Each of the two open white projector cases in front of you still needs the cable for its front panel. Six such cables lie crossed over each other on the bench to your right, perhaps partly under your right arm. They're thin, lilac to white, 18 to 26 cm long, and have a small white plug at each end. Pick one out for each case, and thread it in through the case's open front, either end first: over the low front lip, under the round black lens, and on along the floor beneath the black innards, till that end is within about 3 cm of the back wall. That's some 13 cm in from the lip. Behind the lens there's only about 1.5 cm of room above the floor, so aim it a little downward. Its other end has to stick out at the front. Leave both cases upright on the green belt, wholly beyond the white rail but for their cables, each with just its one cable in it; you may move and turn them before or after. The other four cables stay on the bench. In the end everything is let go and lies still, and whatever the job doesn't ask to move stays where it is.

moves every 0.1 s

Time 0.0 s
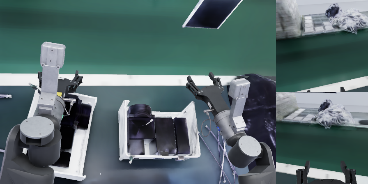C564 R587682346473528592596502528070e618670205 L484678334505556583600497495071e476671206

R500501496497501499495
R499503491494502499495
R497505481488505498485
R496508474482507497487
R494505471481507497479e490502500
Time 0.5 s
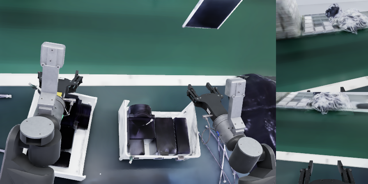C564 R588686337482548586598502519053e615670204 L484678334505556583600497495071e476671206

R494504471481507497485e487504505
R493502476484505497483
R493499481488505498490
R496499488492504499491
R496499493495502500495e498502507
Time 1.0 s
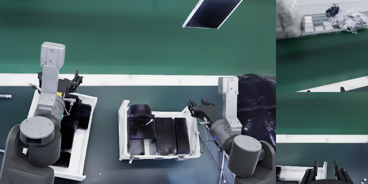C564 R586689327493568573600501510032e607672206 L484678334505556583600497495071e476671206

R499499497e506501505
hold
hold
hold
hold
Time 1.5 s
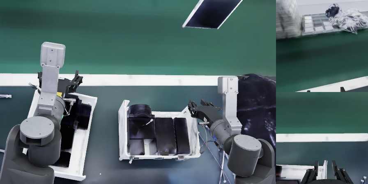C564 R586688326493569572600500509031e609672207 L484678334505556583600497495071e476671206

hold
Re496500499
Re496500499
R501507494
R502514487
R502522481
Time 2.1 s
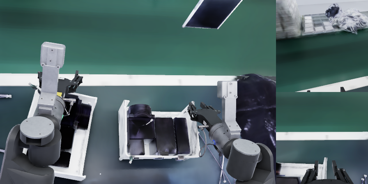C564 R586691324493568573600500509031e612671204 L484678334505556583600497495071e476671206

R503525479e523486474
R502521483e522489482
R503516488
R501508495499500500470
R501504497499500500469
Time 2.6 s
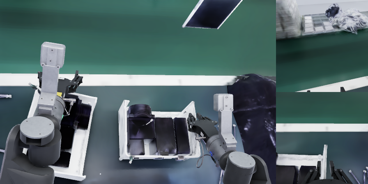C564 R587698318493569572600500510013e618667197 L484678334505556583600497495071e476671206

R500501499500500500481
R501501499500500500495
R501501499500500500495
R501501499500500500495
hold
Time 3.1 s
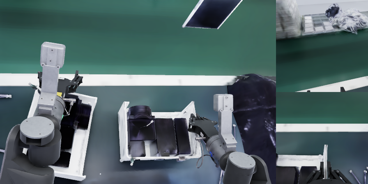C564 R587698318493569572600500510006e619667197 L484678334505556583600497495071e476671206

hold
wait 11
R500501502500498500495
R498501505500496500495
R497501511500491499495
R494501515500488499495
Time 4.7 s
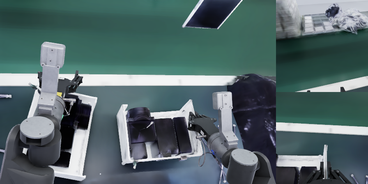C564 R586698321486569571598500518006e624667201 L484678334505556583600497495071e476671206

R491501518500485499495
R488500519500483500495e541496537
R486500518500482500495e543492539
R485500517500481499494
R484500517500481500494
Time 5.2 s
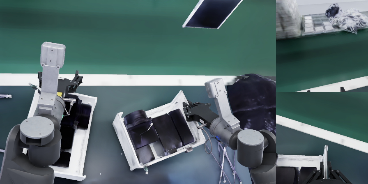C564 R580698329466569564589500546007e641664218 L484678334505556583600497495071e476671206

R483500516500482500494
R483500515500482500494
R482500513500482500494
R481500512500482500494
R500500500500500500494
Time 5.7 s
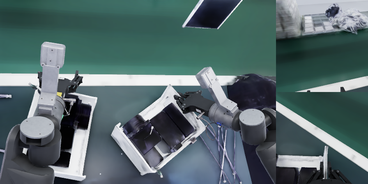C564 R573698334452569554574500567007e650658232 L484678334505556583600497495071e476671206

R500500500500500500494
R501500493
R498500495499497501495
R499501497e500500498
R498501498
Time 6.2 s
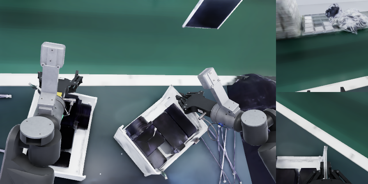C564 R575698334451569554574500567006e651657232 L484678334505556583600497495071e476671206

R498500498
R498500498
R498501498
R496498500500498500495
R494496501500496500495
R489495503500492500495
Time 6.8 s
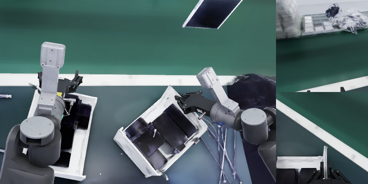C564 R573698333449570551571501570006e652657234 L484678334505556583600497495071e476671206

R486495506501489500495
R483495510502486500495
R483495512502485500495
R482495512502486500495
R482495511502486500495
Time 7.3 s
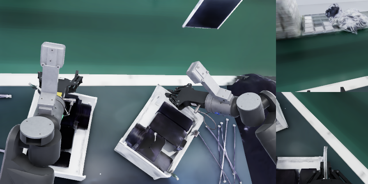C564 R564698335438570537552501585006e653653246 L484678334505556583600497495071e476671206

R481495509502485500495
R481495508501485500495
R481495508501485500495
R480496507502485501495
R479496506502485501495
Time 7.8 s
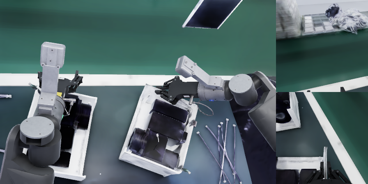C564 R556698336431570519528502596006e649650259 L484678334505556583600497495071e476671206

R479496505502486501495
R479496503501485500495
R478496501501485500495
R479496500501485501495
R479496499502485501495
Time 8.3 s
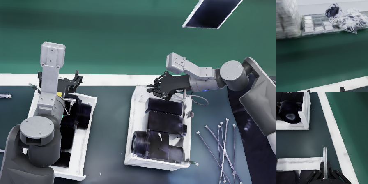C564 R549697336428570504507502600006e644649267 L484678334505556583600497495071e476671206

R500500500500500500496
R500500500500500500495
R505501497501497500495
R498500499500496500496
hold
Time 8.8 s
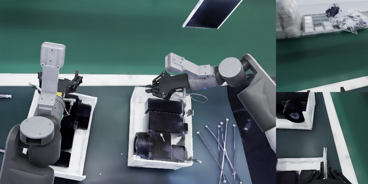C564 R548697336428570502504502600006e642648269 L484678334505556583600497495071e476671206

hold
hold
hold
R499500499501499500525 L497501496499497500500
R499500499501500500525 L493502492499494500500
R499498500500500500520 L487503483498488499490
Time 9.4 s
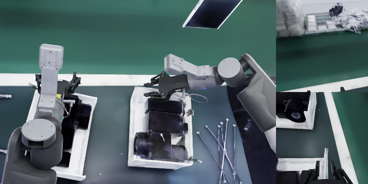C564 R548697335428570501503501600027e642648269 L482679332500557582600497502069e480672204

R501497501500501500505 L482505475496484499490
R499491502 L481506470495481498485e534502483
R497486502 L479507468495479498490e535500484
R488475502 L479507468495479498486
R479467501 L480508468495479498490
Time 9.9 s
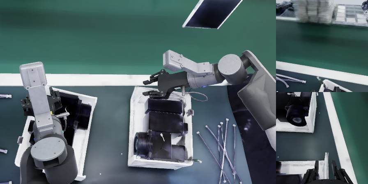C564 R545692335429570501504502600029e640648271 L470682317472564572593498537048e497673198

R455474496 L479507469496479498487
R438487492e468507517 L481507470496480498491e525496495
R428495486 L484505475496484498490e513497497
R429496487501500501500 L487504481497488499494
R432497488 L491502487498491499495
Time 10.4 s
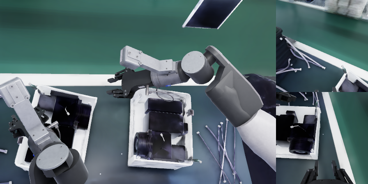C564 R515687330428570503505501600029e624651278 L462684304455569557578499562033e508671197

R434497487 L494502491499493500500
R444497490 L497501496500497500500e488502498
R454497492 Le480503497
R470498496501501500500 L498500499
R480498498
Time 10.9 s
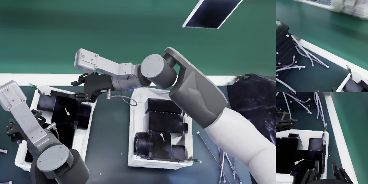C564 R492687325428569503504500600029e607653280 L460685302453569555575499566031e506671196

R491499500
R498500501 Le491501500
R501500503 Le491501500
R502500503
R501500502
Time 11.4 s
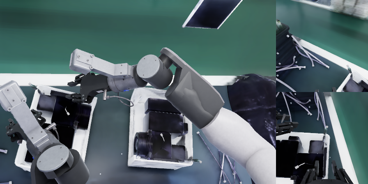C564 R490687324428569503505500600029e605653280 L460685302453569555575500566031e504671196

R501499502
R501499502
hold
hold
hold
